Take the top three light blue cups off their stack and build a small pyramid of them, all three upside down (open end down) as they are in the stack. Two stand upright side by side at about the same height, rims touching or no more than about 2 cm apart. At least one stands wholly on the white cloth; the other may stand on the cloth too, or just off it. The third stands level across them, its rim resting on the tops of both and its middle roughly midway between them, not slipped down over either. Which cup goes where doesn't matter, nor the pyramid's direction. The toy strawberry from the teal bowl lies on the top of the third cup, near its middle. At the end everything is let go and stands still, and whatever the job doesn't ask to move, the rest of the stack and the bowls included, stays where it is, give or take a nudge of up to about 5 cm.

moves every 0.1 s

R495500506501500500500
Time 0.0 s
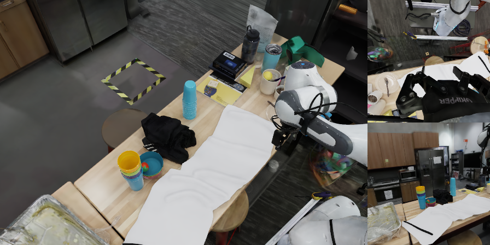C554 R595744398506596474422489438088e630663303

R489500511502500501500
R475501527504501502500
R462500540506502503500
R448500554507503504500
R439501564508504504500
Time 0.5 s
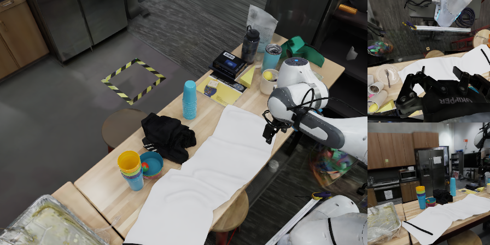C554 R586744409503598482422491438088e627661309

R434502570509505504500
R432502573509505504500
R432502573509505504495
R432502574508505504495
R432502574508505504495
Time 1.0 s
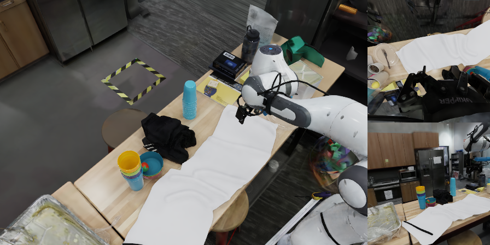C554 R562744433496600496420494440083e614659328

R432502575509505504500
R431503575509505504500
R431503575509504505500
R431503575509504505500
R431503576509505505500
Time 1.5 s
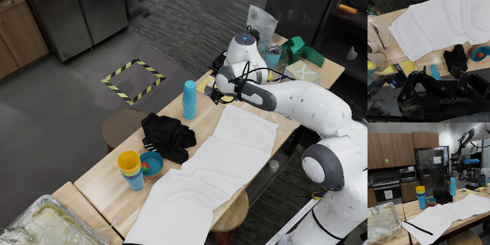C554 R539744459490599509418497442082e598663346

R431504576510505505500
R430504577510505505500
R433505573509504505495
R436505570508504505495
R448505557506503504500
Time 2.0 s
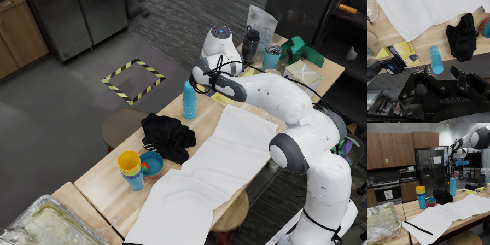C554 R517745483486597522416500446077e584674362

R459504545505503503500
R472503532503502503500
R480502522502502502500
R488501514
R493501509
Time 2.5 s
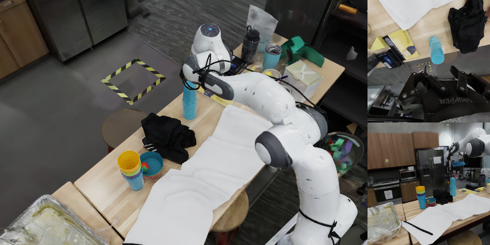C554 R508746492485595527416501447077e578682369

R496502505
R498502503
R499503502
R499504502
R499504501
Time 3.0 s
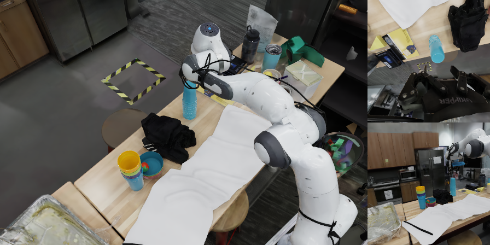C554 R508745493484595527415501447077e577683370

R499503500
hold
hold
hold
hold
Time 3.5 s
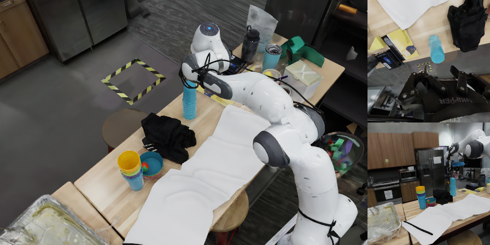C554 R507746493484595526415500448077e577684371

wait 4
R499511500
R498523500
R497538501
R496549502
R496547503
R496540502
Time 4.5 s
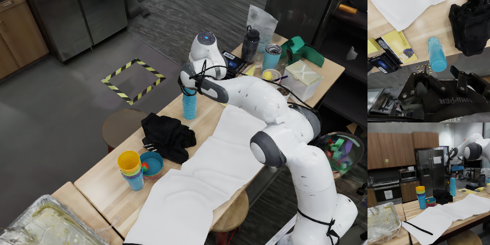C554 R506760493485596524415500448077e575686373

R499524500502500501460
R501511498502500501460
R502501496502500502460
R503497494502500502460
R503497494502500501460
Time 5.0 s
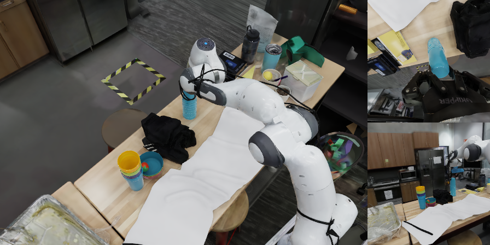C554 R506764494485596525415500448053e574687373

R504496494502500501460
R504484493502499501460
R504471492
R505451491
R505436490
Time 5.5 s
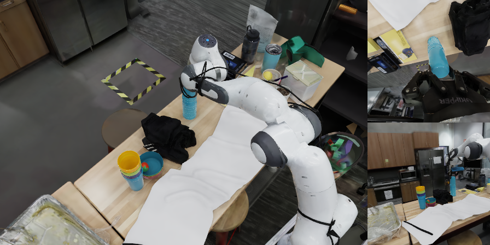C554 R506759493483595526415499448053e575686372

R505425491
R505421494
R513428485
R521438475
R534463454501501497490
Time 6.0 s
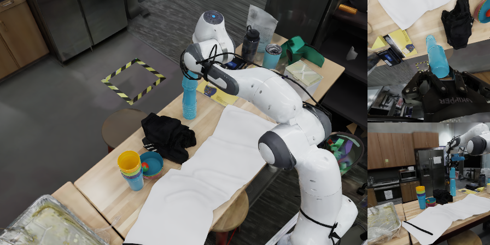C554 R507729488481595525415497447053e581678366

R545484436501501497490
R552509421500501496490
R555526414501500497490
R555543413
R554556414
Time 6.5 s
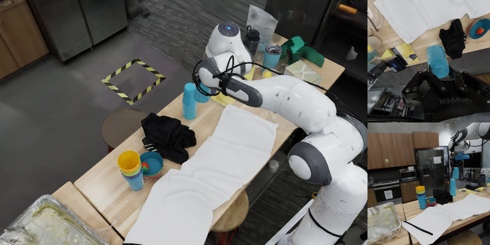C554 R521731466483596524415498448053e594664348

R552565417
R550566420503499500490
R547564422503498500490
R545560423504498501490
R542560427504498501490
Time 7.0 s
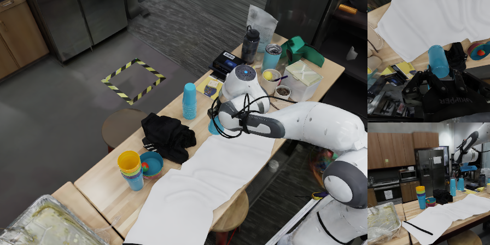C554 R535754443485596523415499448053e607659332

R540561430504498501490
R535563439504498501490
R531563448504499501490
R523552462504499501490
R517541473504499501490
